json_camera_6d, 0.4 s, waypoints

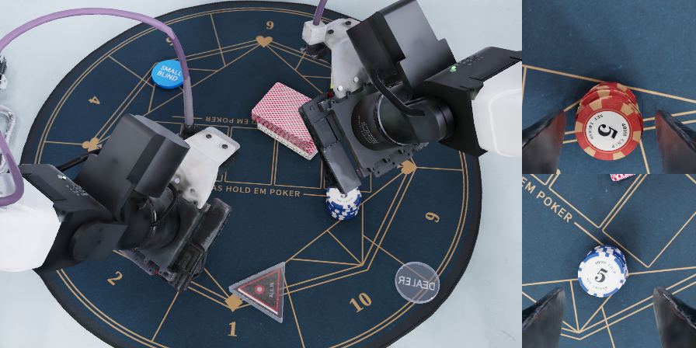R 103 -15 780, -33 7 94, 82 -47 32, 58. L -95 85 784, 35 9 93, 79 51 -34, 58. Camera 731, 0 -56 -83
{"right": {"position": [0.103, -0.015, 0.780], "rotation": [-0.460, -0.882, -0.099, 0.825, -0.466, 0.320], "gripper": 0.058}, "left": {"position": [-0.095, 0.085, 0.784], "rotation": [0.509, -0.854, -0.110, 0.788, 0.513, -0.339], "gripper": 0.058}}

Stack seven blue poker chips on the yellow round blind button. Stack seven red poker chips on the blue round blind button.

{"right": {"position": [0.097, -0.002, 0.797], "rotation": [-0.466, -0.881, -0.085, 0.820, -0.466, 0.332], "gripper": 0.058}, "left": {"position": [-0.095, 0.086, 0.790], "rotation": [0.502, -0.857, -0.112, 0.794, 0.508, -0.334], "gripper": 0.058}}
